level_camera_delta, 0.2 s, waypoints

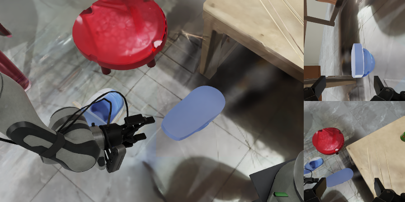R 229 443 439, -17 88 44, 95 2 32, 88. L -91 1058 324, 83 47 31, -37 87 -32, 88. Camera 1255, -7 93 37, 100 8 0

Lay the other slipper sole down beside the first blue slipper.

L527525504500501501499
